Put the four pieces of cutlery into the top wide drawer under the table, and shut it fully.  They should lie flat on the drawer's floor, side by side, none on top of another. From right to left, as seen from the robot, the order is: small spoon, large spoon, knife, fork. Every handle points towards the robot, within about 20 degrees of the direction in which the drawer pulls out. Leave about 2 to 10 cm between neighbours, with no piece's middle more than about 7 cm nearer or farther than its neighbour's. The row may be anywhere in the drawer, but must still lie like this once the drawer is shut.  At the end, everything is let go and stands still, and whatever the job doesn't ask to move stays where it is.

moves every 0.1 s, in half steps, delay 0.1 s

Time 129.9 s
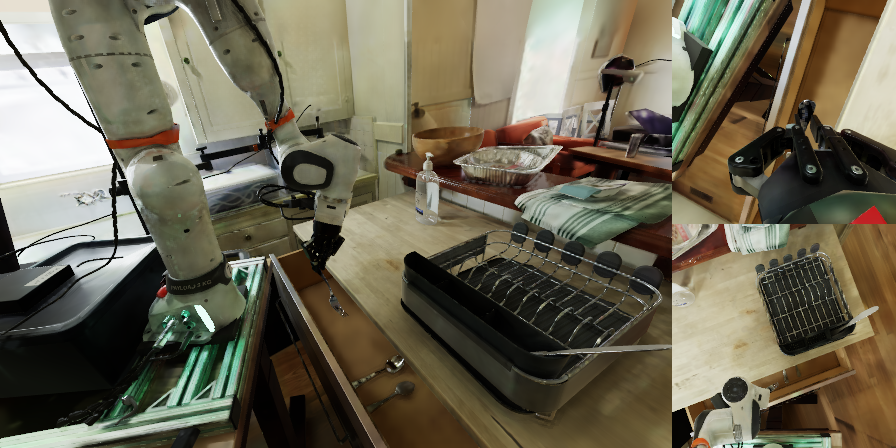C525 R474609405468595501571523567020e434448383

R512600481501476486490
R517610488499474486490
R519614490498468484490
R521614490500462484490
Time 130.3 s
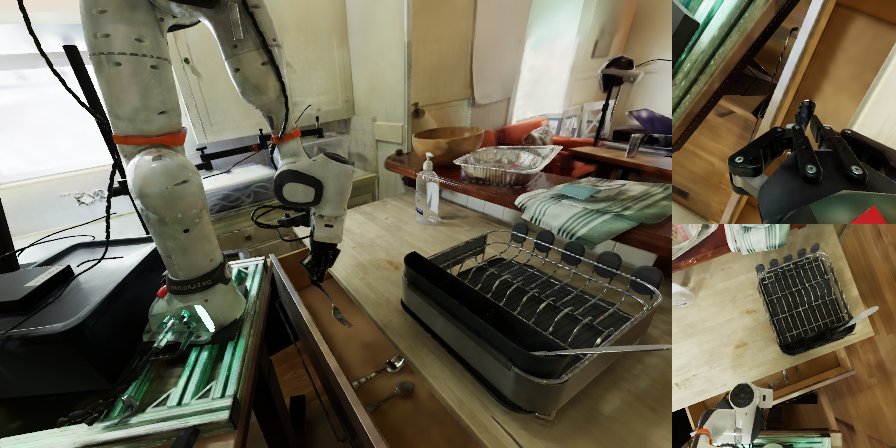C525 R472619404473596501563516576020e443452390

R527602491502456484490
R529592493504452484490
R529578495504450484490
R526568499506450484490
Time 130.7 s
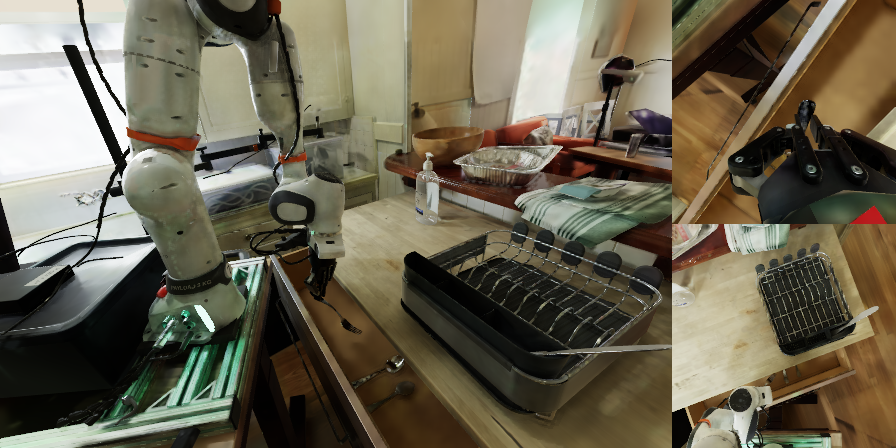C525 R473631403481598498545511588020e456460397

R524562502505448486490
R522560504507446487490
R522558504507446487490
R520558504508446485490
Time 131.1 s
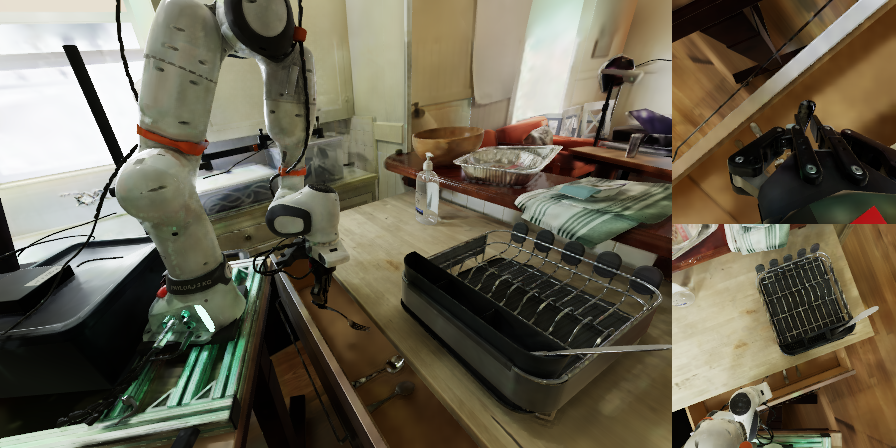C525 R474638402487599496521506597020e465468398

R518560504507446487490
R516562506507446487490
R515570508509446487490
R518576506507446487490
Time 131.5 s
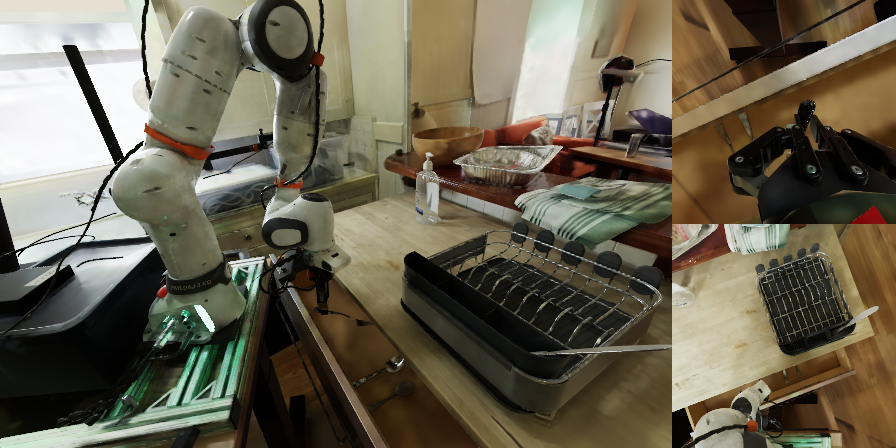C525 R475644403494600497494502600020e473476398

R518588502507450491490
R518592498505456492490e565614514
R518586498503464494490
R518578498503472494490
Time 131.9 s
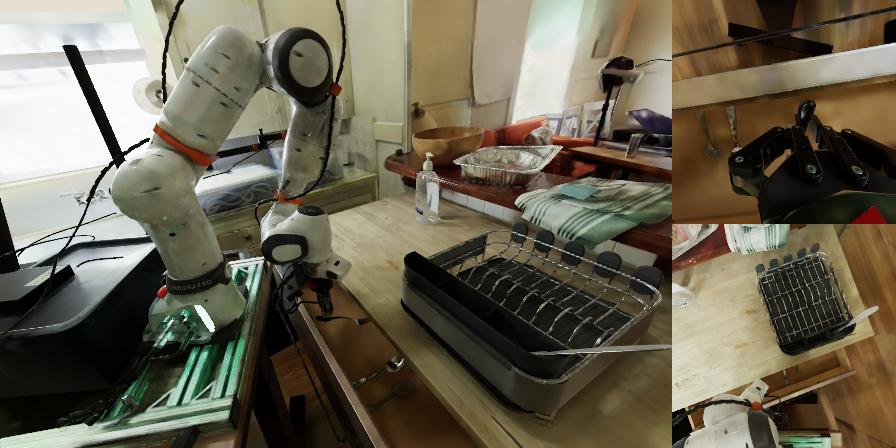C525 R475653404497600499471500596020e481487400

R518566498501478494490
R516556500501482494490
R516548498501486494490
R514542499501488494490
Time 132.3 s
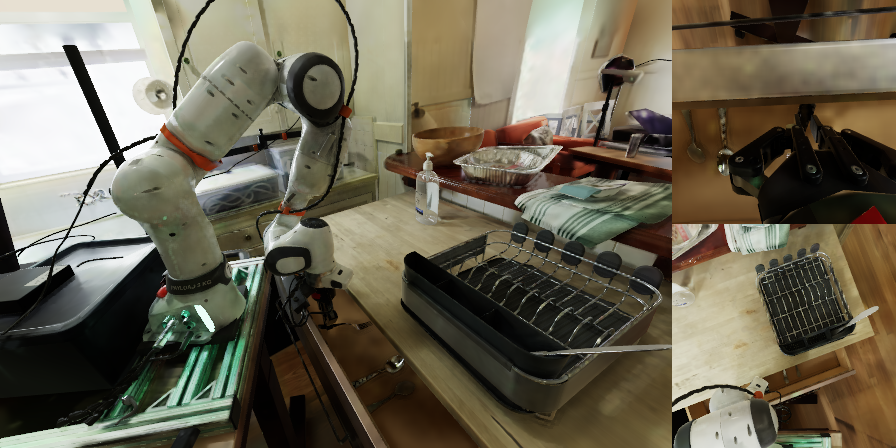C525 R476660403497600500461499592020e485495401

R514538497501488494490
R512536497501490494490
R512536497501494494490
R512534497501496494490
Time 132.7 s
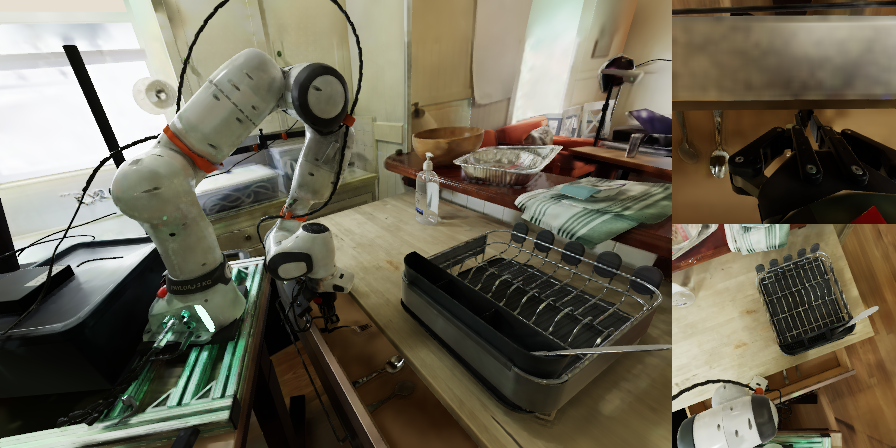C525 R476663404497600500458499591020e486499401

R512528497501496494514
R512522497501496494514
R510518497499496494514
R510516497498496496508
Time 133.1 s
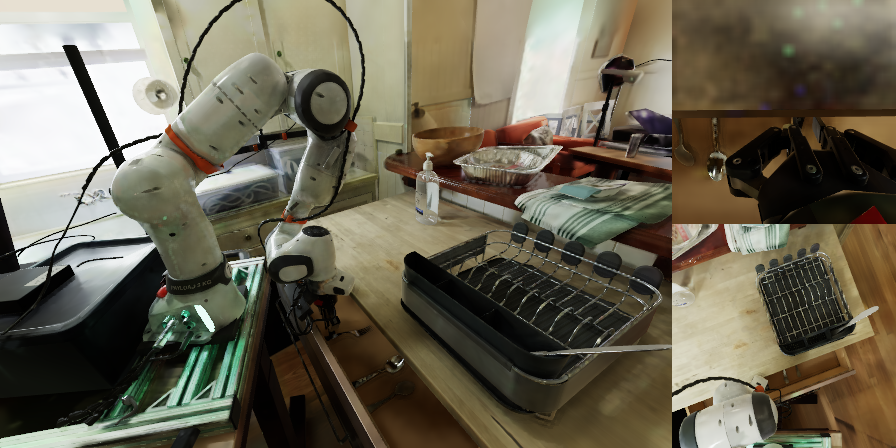C525 R476665404498600500458499591030e487502402

R510516497498496496500
R508514497
R504512498
R500506500
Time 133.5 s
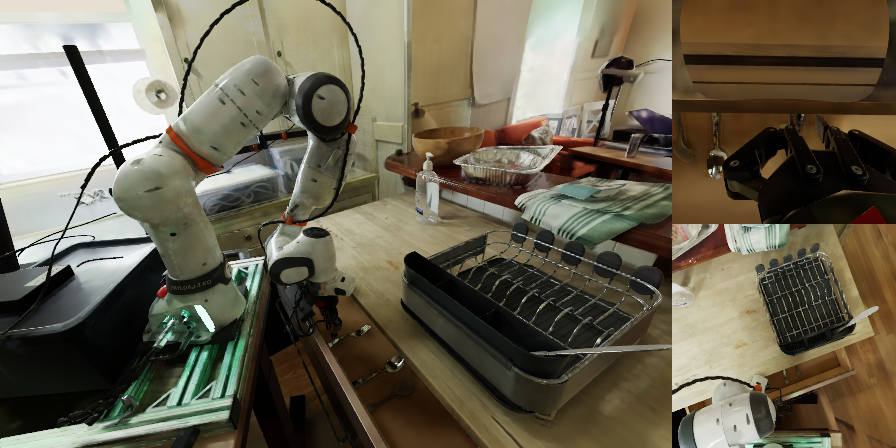C525 R477667403499600500456500590034e487503403

hold
hold
hold
R500496500
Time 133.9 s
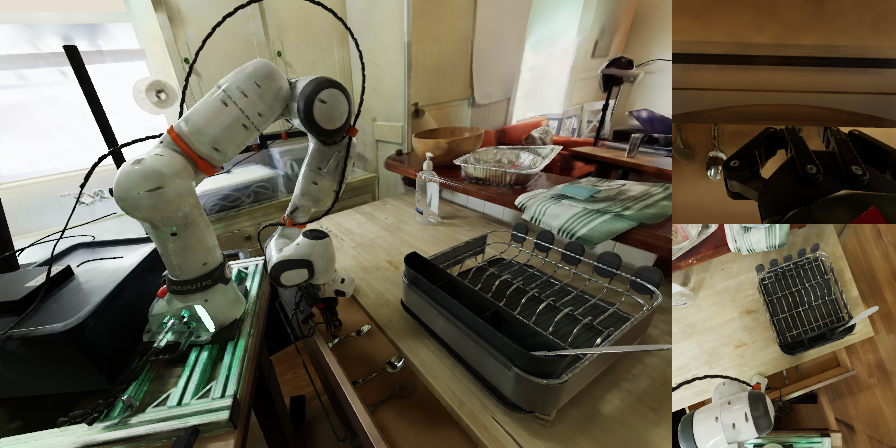C525 R477668403500600500456500590034e487504404

R500496500
R500496500
R500496500
R500496500
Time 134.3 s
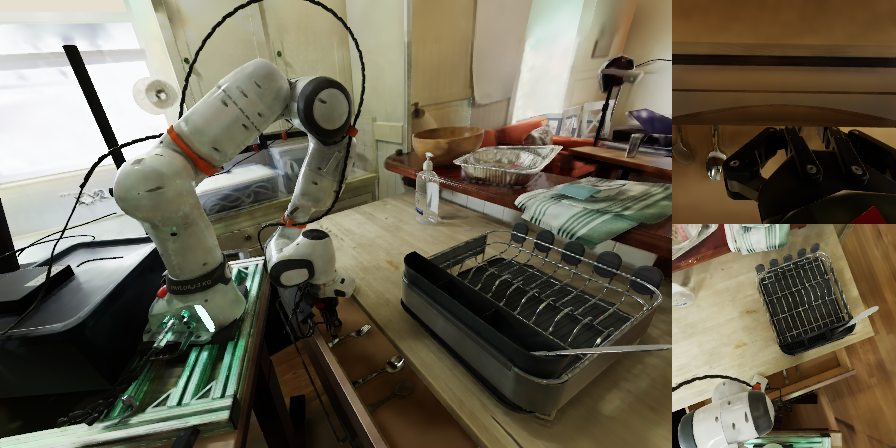C525 R477668403500600500456500590034e487504404

R500496500
R500496500
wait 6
R496498498
R496498498
hold
hold
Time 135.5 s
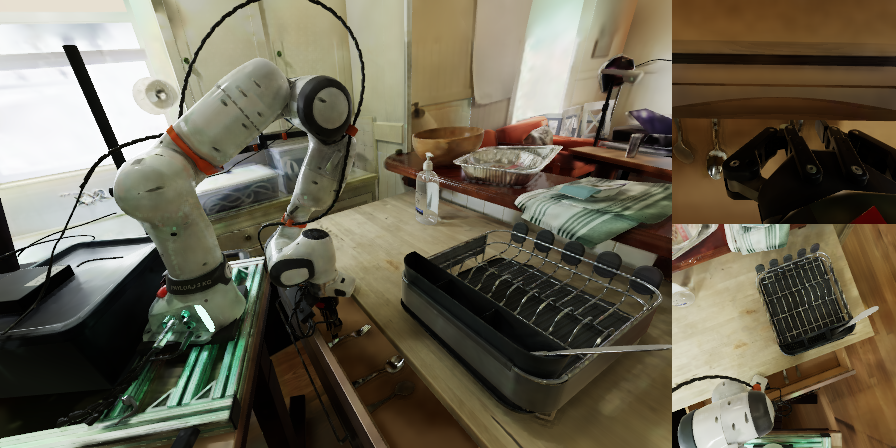C525 R478667403500600500456500590034e487504404

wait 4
R500454500
R500406500502498500500
R500362500
R500332500
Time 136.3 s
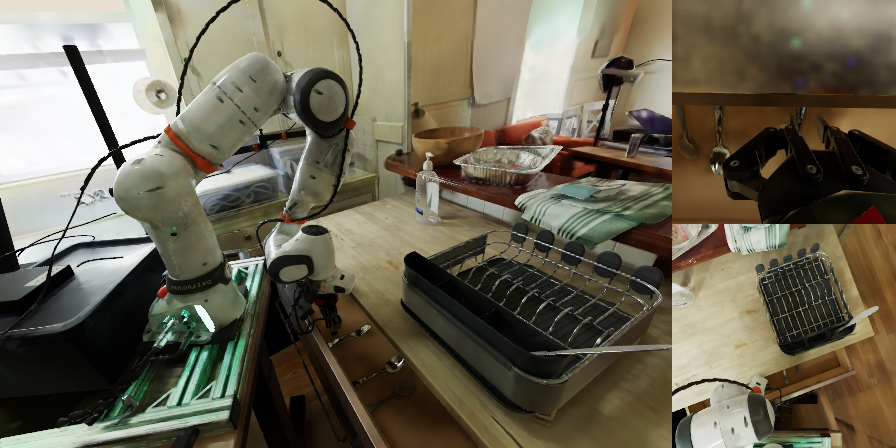C525 R478663403500600500456500590034e485498403

R498316500500498504500
R496358502
R496358504498498504500
R502356500497500508500
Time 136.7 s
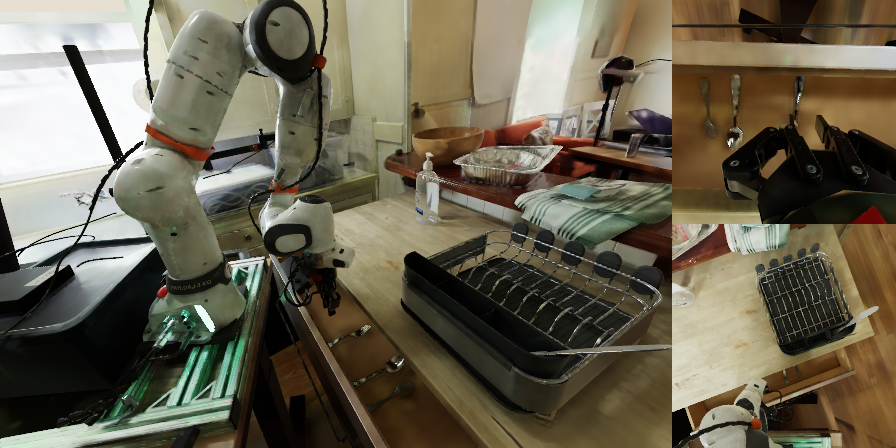C525 R478642403498600499455500589034e471474397

R508344499495502512500
R534338479495510510500
R554336465497518508500
R565350450501528506507
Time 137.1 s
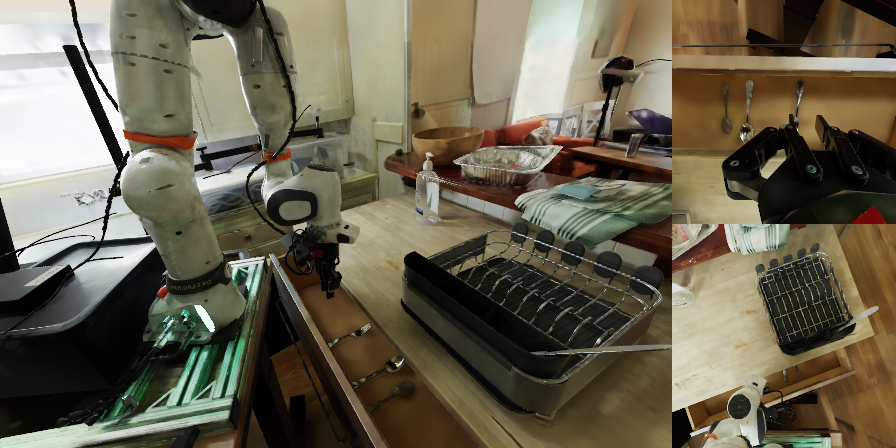C525 R480623400490599495457500590034e449455390

R575366435501534506507
R588378426502536504509
R600386419502536504500
R607390416499538506507
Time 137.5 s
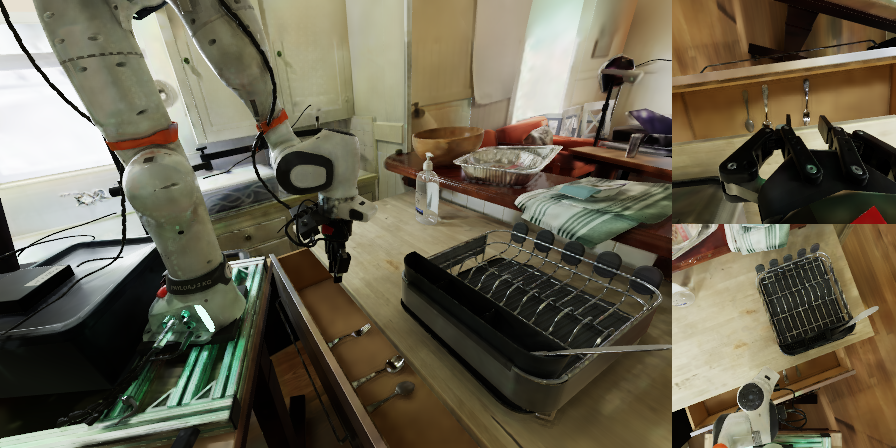C525 R488604390485599497472498596043e429447374

R609392412497538506500
R611392412497538508507
R611394411495536508500
R609398412495536508506
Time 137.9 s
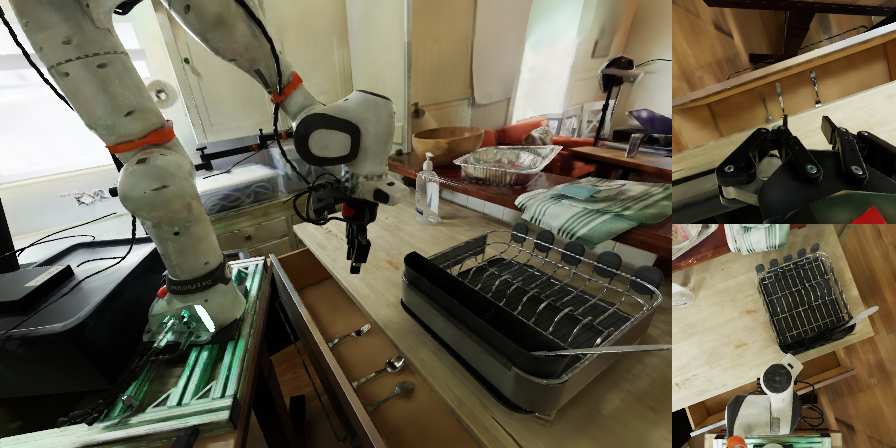C525 R500588377480598501491497600051e423446369

R609402416495536506500
R602420426496532504505
R597438435496530502500
R594456441496528500500
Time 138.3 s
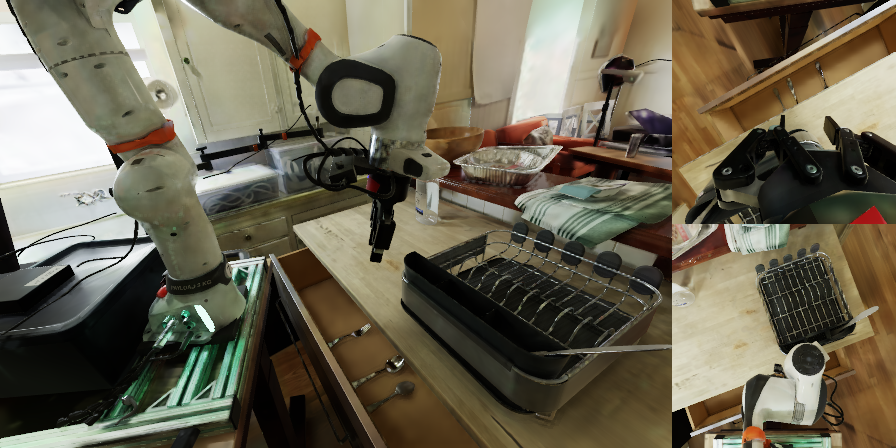C525 R511573364478597503508499600056e423446367

R596466441494528497500
R598476439493528493500
R601480438491530491500
R601488436491530487500
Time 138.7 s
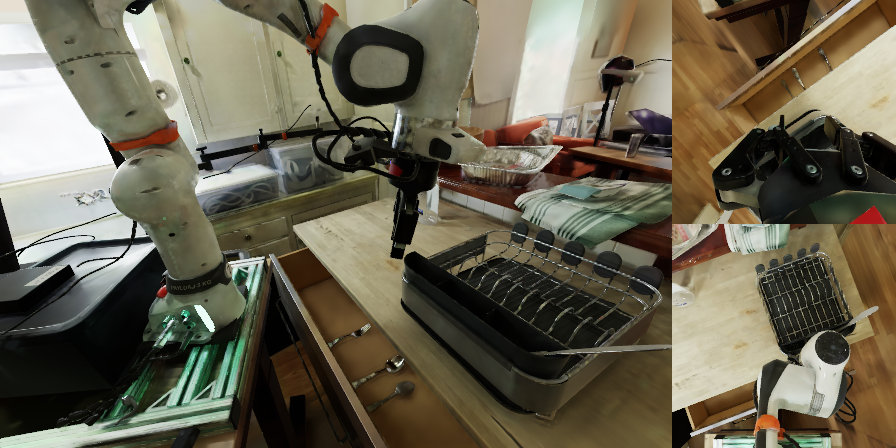C525 R520566355481598503521501598057e427447368

R603494434490530483500
R605502430488530479500
R607506430486530475500
R610510428486530475500
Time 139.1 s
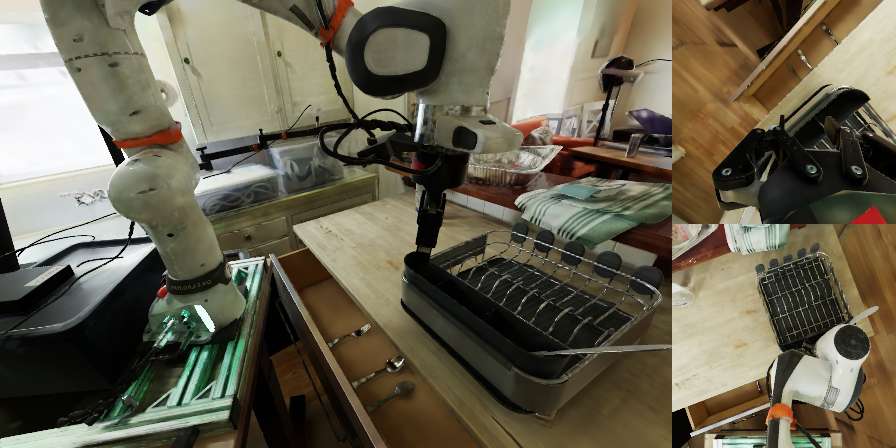C525 R530564344488599500536504593057e431447368

R610510428485528472500
R610510426485528472500
R608510426485528472500
R608508424485528472500
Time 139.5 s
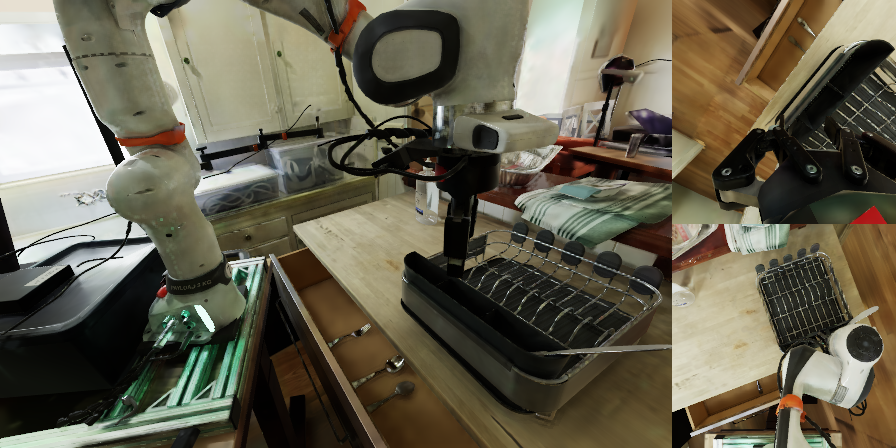C525 R540564334499600495549505587057e436448368

R608508424482530474500
R608508424482530474500
R608508424482528474500
R590510443486520481500
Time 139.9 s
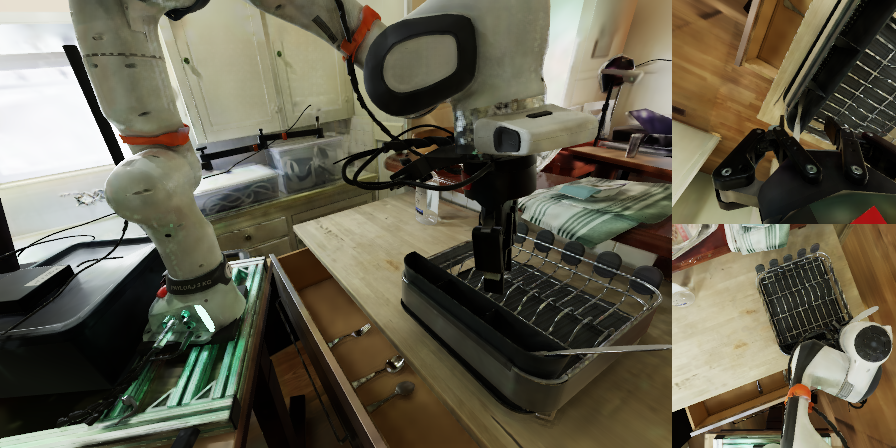C525 R550564324510599488563504578057e441450369

R584510448488516483500
R581510452488516483500
R579508454488514483500
R570508461489512485500
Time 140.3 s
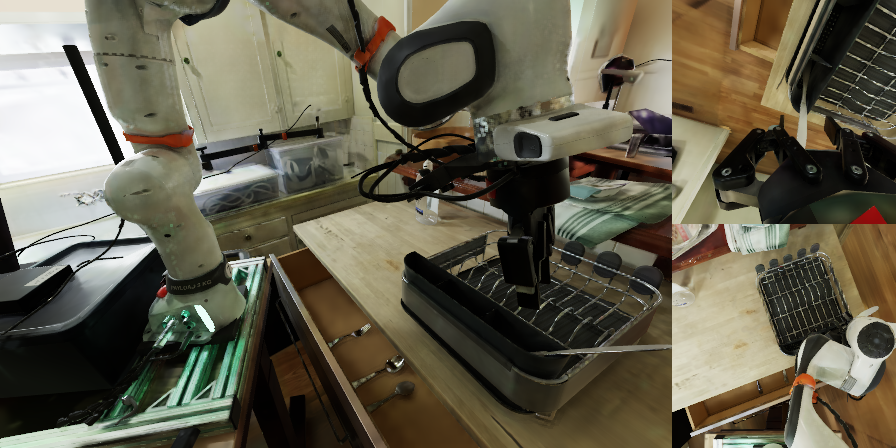C525 R556564316515597481570502571057e446452370

R563516470491508487500
R556522477493506489500
R554526481493504489500
R552526483495504491500
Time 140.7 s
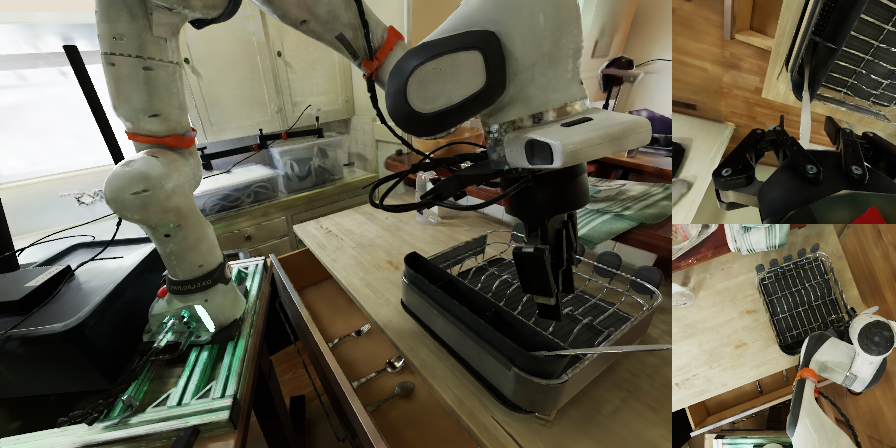C525 R560565312518596478574502567057e450454370

R550526485495502491500
R550524487495502491500
R550524487495502491500
R547520489495502491500
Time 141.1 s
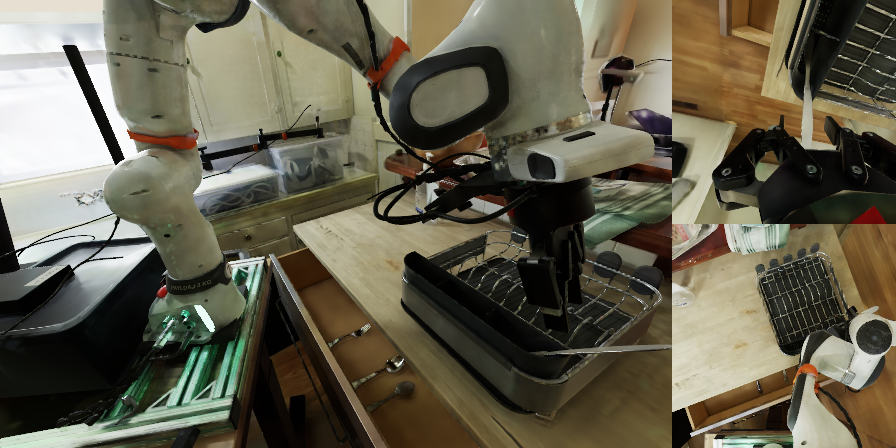C525 R561568311519595476575501566057e452455370

R543516492497500494500
R541512494497500494500
R541508496497498494500
R541506496497498494500
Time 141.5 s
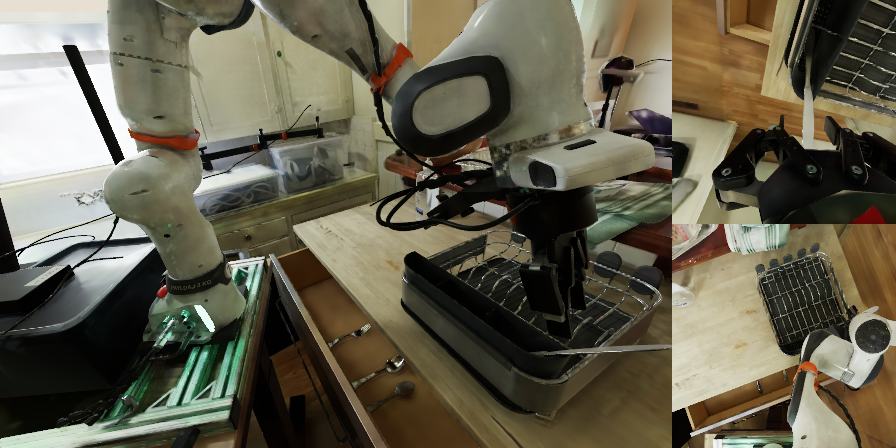C525 R562569310519595476576501565057e454456371

R539508496497498494500
R534510497
R524510498
R514506499
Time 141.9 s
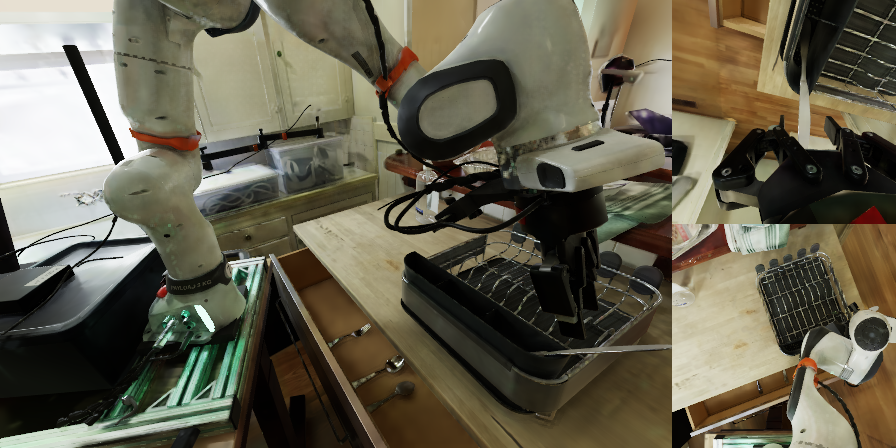C525 R566570310522594474576500565057e456457371

R506500499
R500496500
R496494502
R494494503
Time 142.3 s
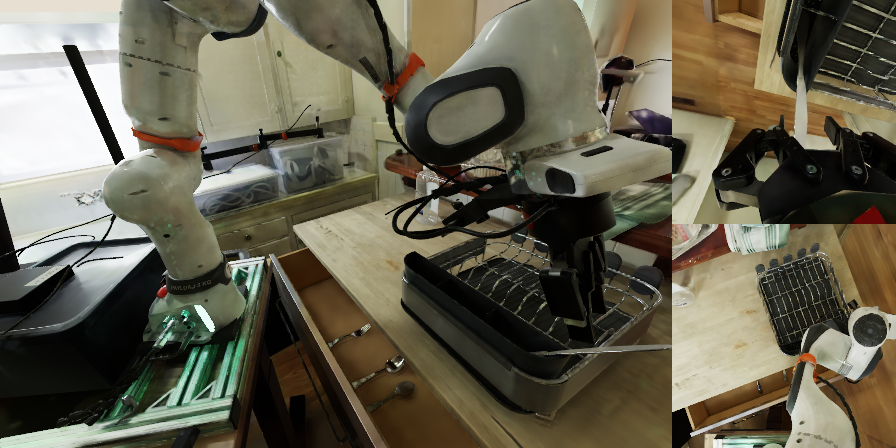C525 R568571309522594474576500565057e458458371

R493496505
R493496505
R493496505
R493496505
R493498505
